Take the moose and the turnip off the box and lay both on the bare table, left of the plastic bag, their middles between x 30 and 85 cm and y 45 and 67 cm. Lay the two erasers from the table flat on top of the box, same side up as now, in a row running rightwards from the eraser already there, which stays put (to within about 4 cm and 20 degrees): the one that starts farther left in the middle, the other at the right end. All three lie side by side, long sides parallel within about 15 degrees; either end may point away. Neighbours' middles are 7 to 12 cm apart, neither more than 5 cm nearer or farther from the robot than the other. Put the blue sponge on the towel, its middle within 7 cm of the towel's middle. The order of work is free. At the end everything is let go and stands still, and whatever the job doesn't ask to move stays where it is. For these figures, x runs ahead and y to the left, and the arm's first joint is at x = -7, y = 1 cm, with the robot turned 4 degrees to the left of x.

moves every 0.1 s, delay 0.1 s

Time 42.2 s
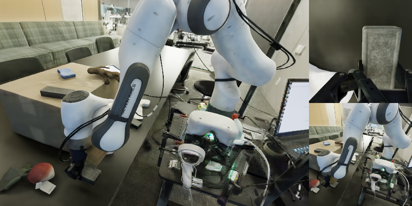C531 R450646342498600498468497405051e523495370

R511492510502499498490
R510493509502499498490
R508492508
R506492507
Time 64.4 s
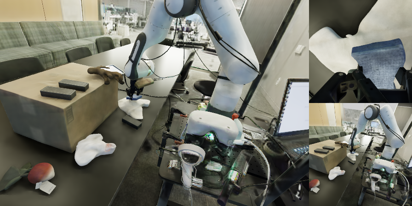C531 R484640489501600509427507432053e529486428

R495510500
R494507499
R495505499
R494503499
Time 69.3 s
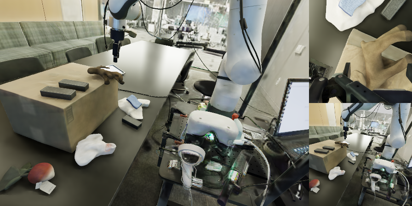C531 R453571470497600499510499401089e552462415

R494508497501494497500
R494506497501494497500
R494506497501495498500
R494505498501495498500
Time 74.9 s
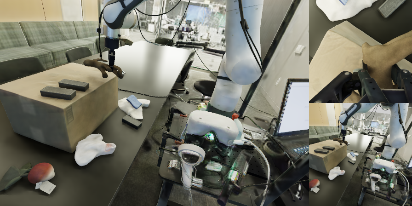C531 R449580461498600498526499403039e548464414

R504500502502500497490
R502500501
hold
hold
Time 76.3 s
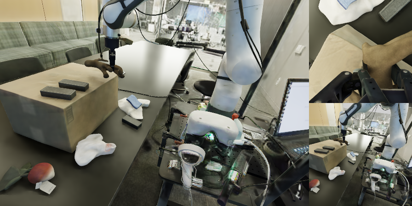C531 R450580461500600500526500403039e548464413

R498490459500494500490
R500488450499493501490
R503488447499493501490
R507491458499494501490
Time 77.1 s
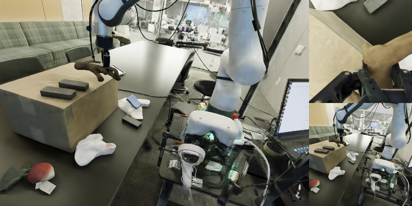C531 R446576437501600500538500408039e551461407

R507498458500493501490
R507499458500493501490
R506499454500492501490
R506500461500494501490
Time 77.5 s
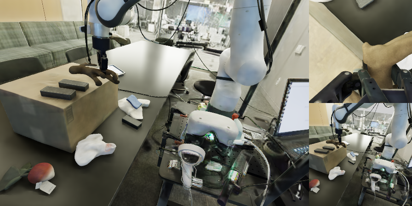C531 R446575426501600500544499410039e553460405

R505501460500493501490
R505502459500493502490
R504502455500492502490
R504502462500493502490
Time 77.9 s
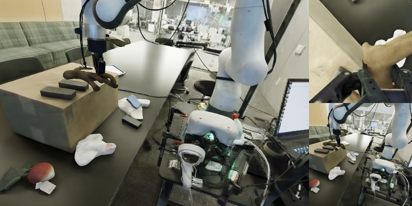C531 R446576412502600500552499414040e553459402

R503503461500493502490
R502504460500493502490
R501505456500492502490
R501505463500493503490
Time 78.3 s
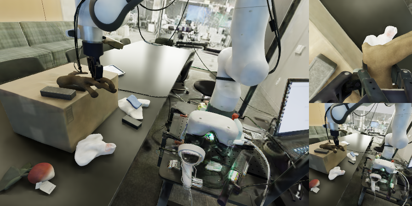C531 R446576399503600500558499419040e553459399

R500509461500493503490
R499514461500492503490
R498518457500491502490
R497517464499493502490
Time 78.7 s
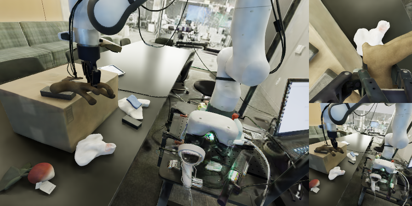C531 R446577389502600500563499423039e553459397

R497522464499493502490
R495526465499492502490
R495530462500491502490
R495526468500493502490
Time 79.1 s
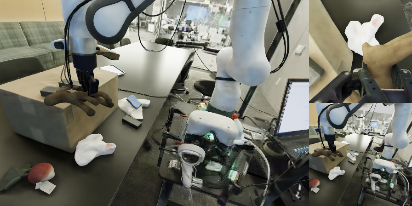C531 R447583377502600500570499429039e550461394

R494529468499493502490
R493531468499492502490
R492535466499491502490
R493530471499492502490
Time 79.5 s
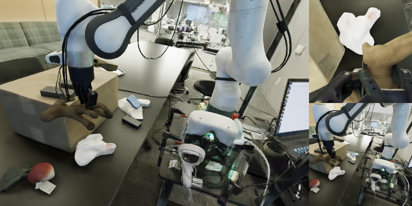C531 R447590369502600501575499433039e546464392

R493533470499492502490
R493535470498492502490
R493538467498491502490
R493533472498492502490
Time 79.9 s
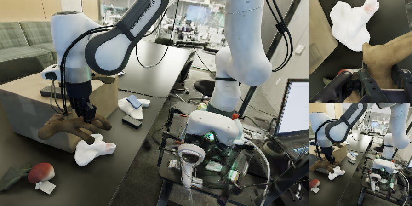C531 R447599361502600501579499439039e541467389

R493535471498492502490
R493537471498492502490
R493540469498491502490
R494534473498492502490
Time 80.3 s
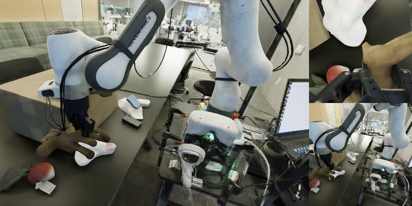C531 R447609353502600502584499446039e535473386

R494536472498492502490
R494538472498491502490
R494541469498491502490
R494536473498492502490
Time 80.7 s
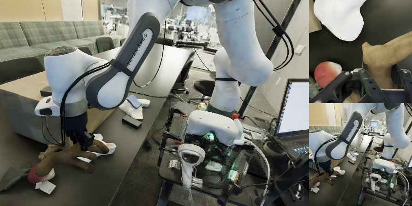C531 R447618347502600502587500451039e530478383

R494538473498492501490
R493540474497492501490
R493543472497492502490
R493538476497493502490
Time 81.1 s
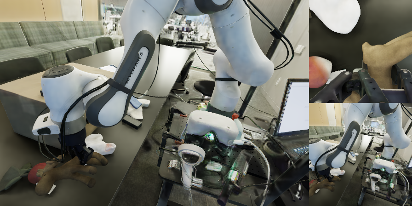C531 R448628340502600502590499457039e526485379

R494540477497493502490
R494542477497492502490
R494542478498492502490
R494539480498493501490
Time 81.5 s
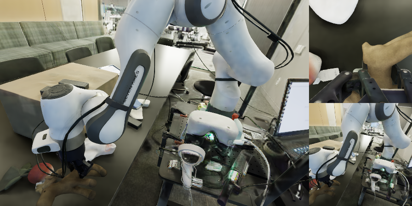C531 R448639335502600502592499462039e522494376

R493535484498494502490
R492530488497495502490
R492526492497496502490
R492522494498496502490
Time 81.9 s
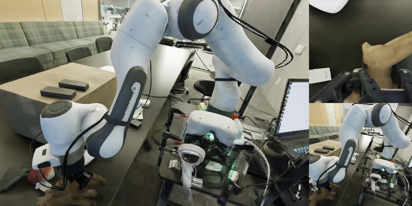C531 R448649331502600502594499466039e518502373

R493518495498497502490
R493515495498497502490
R494513495498498502490
R495513496498498502490
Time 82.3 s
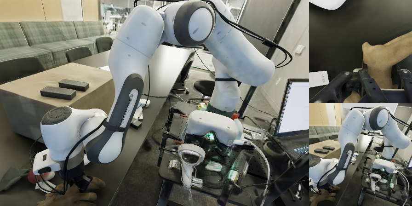C531 R448653331502600502594498467039e517505372

R495514496498498502490
R495513496498498502490
R495510496497498502490
R495507496497498502490
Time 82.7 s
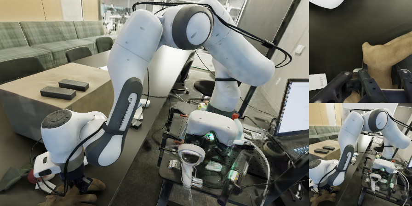C531 R447656331502600502595498468039e517507372

R496505496498498502490
R496504496498499502490
R496504496498499502525
R497504497498499502525
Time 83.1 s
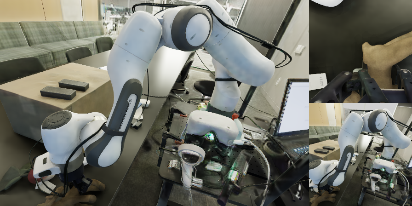C531 R447656330502600502595499468039e516508372

R498504498498499502525
R500503499499499501518
R501502500500500500510
hold
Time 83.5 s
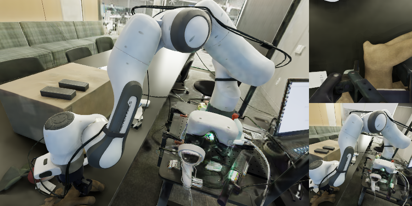C531 R446658330500600500595500469064e516509372

R500498500
R500498500
R501498500
R501498501
R501498501
R501498501
R501498501
R502498501
R502498500
R502498500
R502498501
R501498501
R501499501
hold
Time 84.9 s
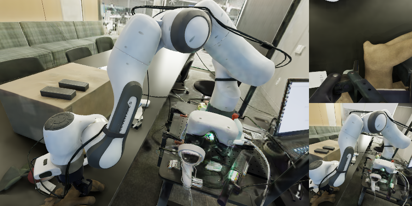C531 R446657330500600500595500469064e516509372

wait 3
R501485500
R501470500
R505451511499507500500
R512438523499514499500
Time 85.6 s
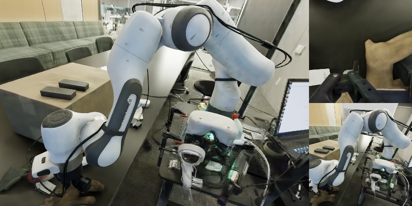C531 R445654330500600500595500468064e517506372

R519445536499517499525
R524457547500519499525
R527471551500519499522
R528483551500519499513
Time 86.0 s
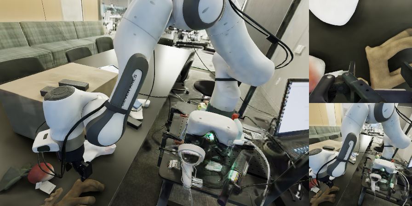C531 R447639338500600501588500453080e522493376

R526489549499520500505
R523492543498518501500
R521494542498519502500
R520494542498520502500
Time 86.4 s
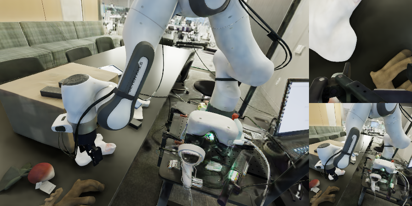C531 R454636354502600502575499434089e526485381

R518495537498518502500
R518496538498519502500
R518497540498520503500
R516497535499517503500
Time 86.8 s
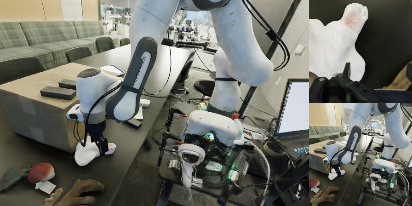C531 R459635366502600501560499420089e528481385

R516498537499518502500
R517498538499520502500
R514498532499517502500
R514498535499518503500
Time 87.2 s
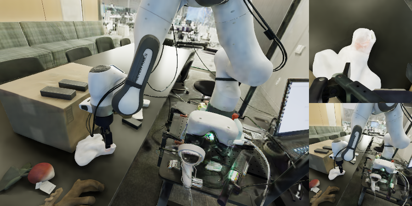C531 R463636378502600501544500410089e529478388

R515498537499520503500
R513498532499517503500
R514498536499518502500
R515498538499519502500
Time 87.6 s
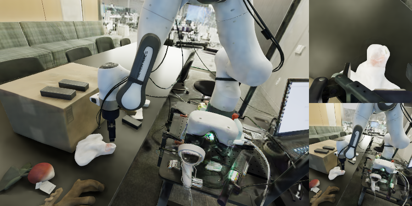C531 R467636389502600501526500403089e530476391

R512497533499517502500
R513497536499518503500
R514497538499519503500
R513498534499517503500
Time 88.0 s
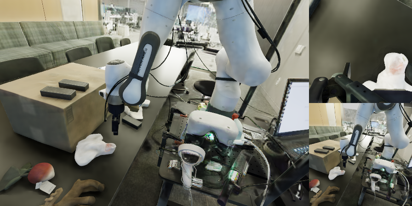C531 R471636398502600500509500400089e531475395

R514498537500518502500
R514498539500519502500
R512498536500517502500
R513500538500517503500
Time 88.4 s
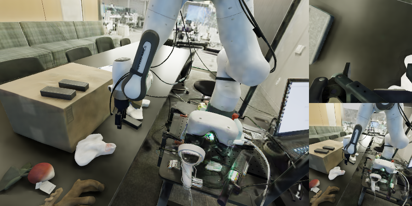C531 R475636410502600500489500401089e532474399

R514501541500518503500
R514501541500517502500
R514504543500517502500
R513506540500516502500
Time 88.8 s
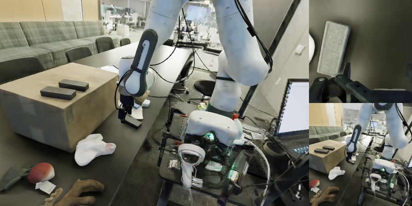C531 R480636422502600500471500404089e533474404

R511508536501514502500
R509509531501512502500
R505509521501508502500
R503512516501506502500
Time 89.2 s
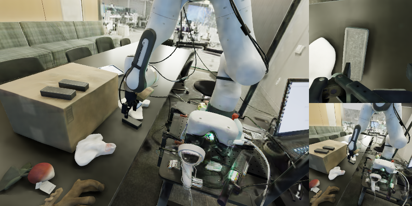C531 R484637433502600499457500410089e533474409

R502514513501505502500
R501515511501504502500
R500515510501503502500
R499515509500503502500
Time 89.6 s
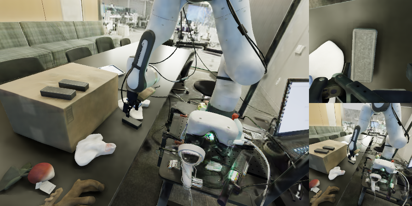C531 R486638437502600500452501412089e533475411

R498514508500503502500
R496514508500503502500
R495514509500502502500
R494512507
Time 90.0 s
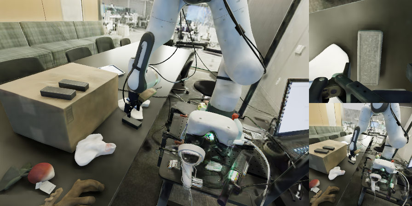C531 R488640439502600500448501414089e532476413

R493511504
R492510503
R491509501
R491508501
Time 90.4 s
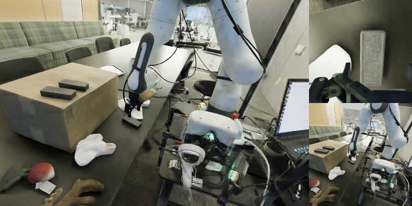C531 R488641440502600499448501415089e531477414

R492508501
R494507502
R496506502
R498503502
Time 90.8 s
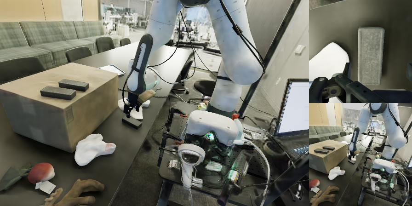C531 R486643440501600499447500415089e531478415

hold
hold
R500498500
R501498499
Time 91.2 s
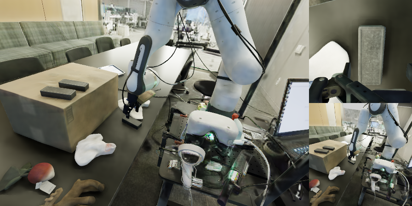C531 R485644441500600500448500415089e530479416

R501498499
R501498499
R501498499
R501498499
R501498499
R501498499
R499509503
R497519507
R497529508
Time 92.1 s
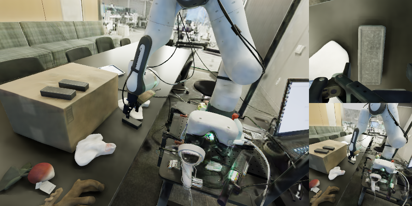C531 R485644441500600500448500414089e529480416

R496539509
R497539507
R497537505
R498532502
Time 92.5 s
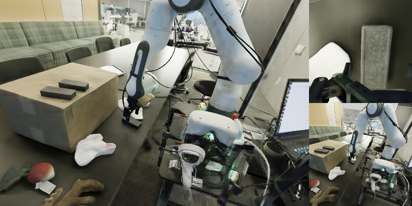C531 R486652442501600499448500414089e526486419

R498528501
R498520501
R498514502
R497509503
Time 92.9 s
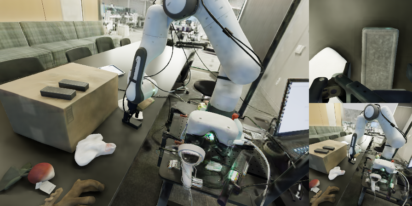C531 R486657442501600500448500414089e523490421

R497507503
R497506502500500501460
R498506502500500501460
R499506501500500500460
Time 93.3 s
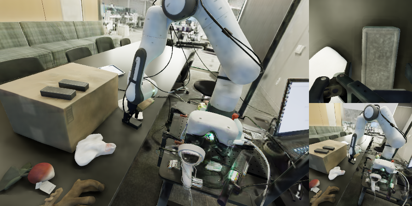C531 R486658442500600500449500414076e523491422

R499505501500500500460
R499503501500500500460
R499501500500500500460
R500500500500500500460
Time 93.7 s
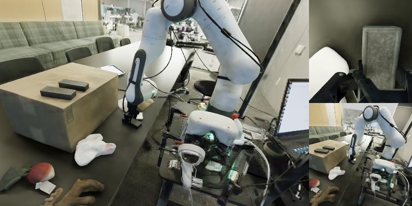C531 R486659442500600500449500414052e522492422

R500500500500500500460
R500500500500500500460
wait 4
R500492500
R500483500
R499469499500499500490
R498455499500497500490
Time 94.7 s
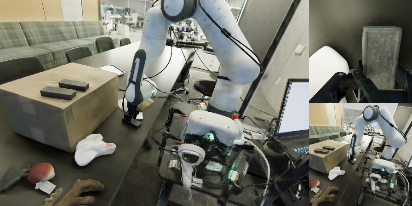C531 R485658443500600500449500414052e523491422

R501450497500497499490
R505449495500496498490
R509460494500497497490
R512472493500498497490
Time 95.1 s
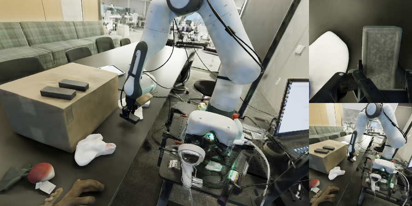C531 R481648444498600500451499413052e526485419

R513482494500499497490
R514488495
R513490496
R511490497
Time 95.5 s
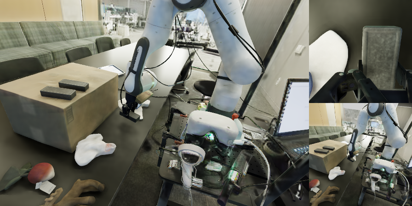C531 R482646443498600500451499413052e528482417

R509490497
R505491497
R503494498
R501498499
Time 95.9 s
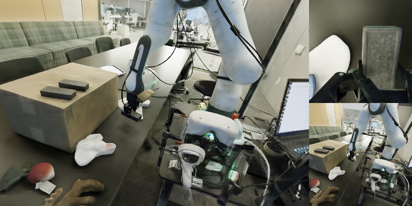C531 R484643442500600500452500412052e530480416

hold
R499503501
R499503501
R499503501
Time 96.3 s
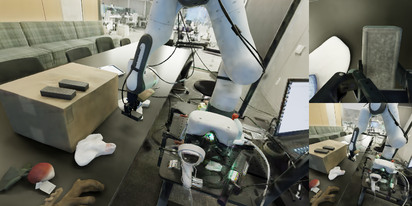C531 R485642442500600500451500413052e530479416

R499503501
R499503501
R499503501
R499503501
R498503501
R498503501
R497502501
R497501502
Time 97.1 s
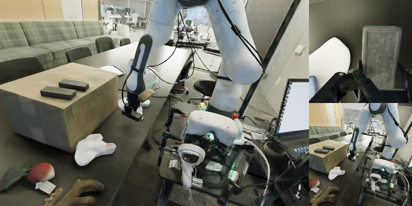C531 R485643442501600500451500413052e530479416

R497501502
R497500501
R496487500500498501490
R495473499500497501490
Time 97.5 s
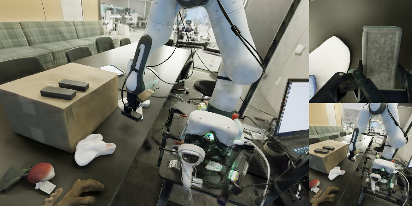C531 R484643442500600500452500412052e531478415

R491451498500494500490
R489431495499493500490
R487416491499492500490
R486410488498491500490
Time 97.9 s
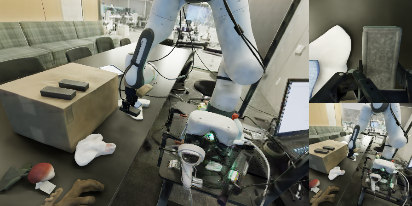C531 R480633444500600501457501410052e535474413

R488410486498491499490
R488413486498491499490
R483418488499490499490
R477422490499490500490
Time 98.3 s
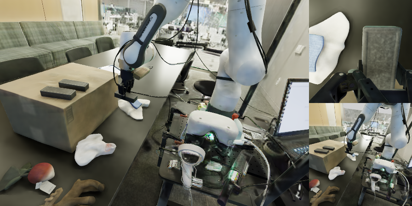C531 R473609442500600501465501406052e549462408

R467429492499490499490
R459436494499490499490
R455452497499490499490
R454466498499490499490
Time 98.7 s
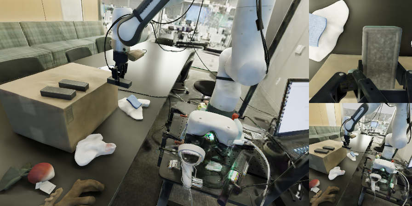C531 R463588441499600501473500404052e557458407

R454478499499490498490
R465490498499492498490
R462494497499493498490
R458495496498492498490
